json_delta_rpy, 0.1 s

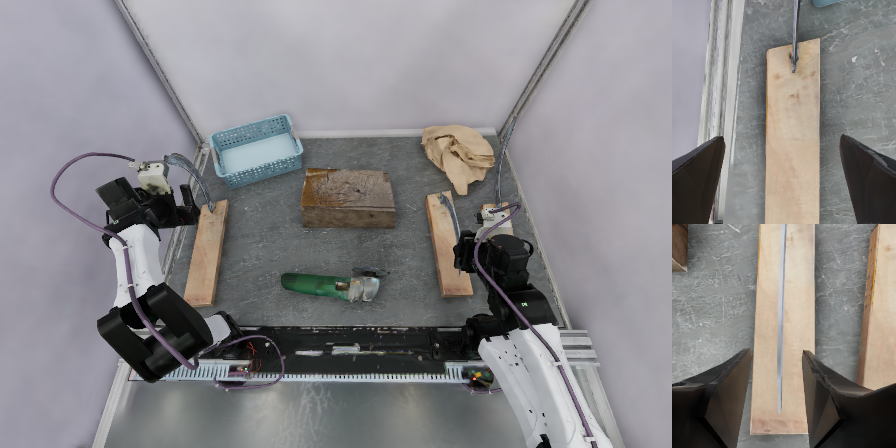R 217 -291 143, 86 1 -51, 1 -100 -1, 39. L 312 456 179, 78 6 -63, 7 -100 0, 86. Camera -113 13 855, 49 3 -87, 1 -100 -3

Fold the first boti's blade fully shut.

{"right": {"position": {"x": -0.3, "y": 0.0, "z": -0.2}, "grip": 0.45}, "left": {"position": {"x": 15.1, "y": 1.5, "z": 15.6}, "rotation": {"roll": 0.4, "pitch": 1.4, "yaw": -0.7}, "grip": 0.96}}
